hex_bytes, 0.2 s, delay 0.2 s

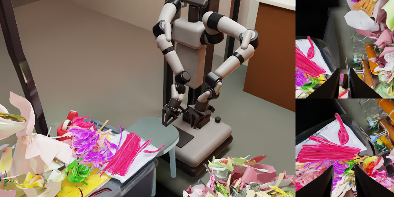R 88 1110 1397, -43 77 -47, 35 -34 -88, 30. L 223 1071 1328, -28 93 -25, 69 1 -73, 14. Camera 1277, 0 56 83, 100 0 0

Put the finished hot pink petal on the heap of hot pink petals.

83781A82C7E48087B5A9F7F08157FF80D7E784AD6C
